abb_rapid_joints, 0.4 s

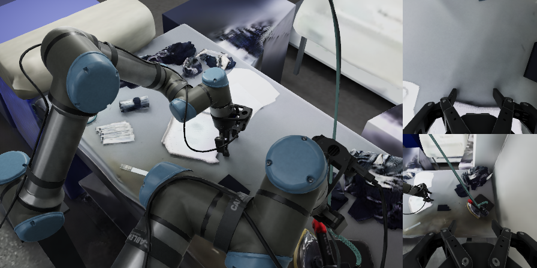R joints -72 -55 -111 -79 84 16, 374 -364 413, 45 1 -89, -1 -100 -1, 88. L joints -96 -123 -101 -39 79 59, 623 60 3, 10 -22 -97, -91 -41 0, 87. Camera -53 -508 1098, 44 47 -76, 73 -68 0
T_ROB_R: MoveAbsJ [-72.4,-55.1,-110.8,-79.0,84.0,16.1], vmax, fine, tool0;
T_ROB_R: g_MoveTo 87.6;
T_ROB_L: MoveAbsJ [-95.7,-123.1,-100.9,-38.9,79.4,59.3], vmax, fine, tool0;
T_ROB_L: g_MoveTo 87.3;

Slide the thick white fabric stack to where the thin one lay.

T_ROB_L: MoveAbsJ [-93.5,-120.8,-104.1,-39.2,78.9,65.4], vmax, fine, tool0;
T_ROB_L: g_MoveTo 87.2;
